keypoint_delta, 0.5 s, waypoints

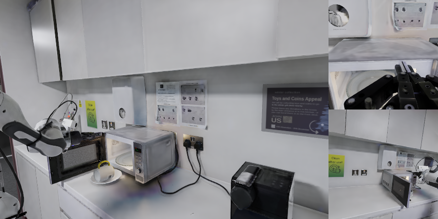R -385 275 1058, 71 6 70, 70 -2 -71, 0. Camera 580, 0 14 99, 100 4 0

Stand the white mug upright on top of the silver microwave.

R499502506469522528526522472
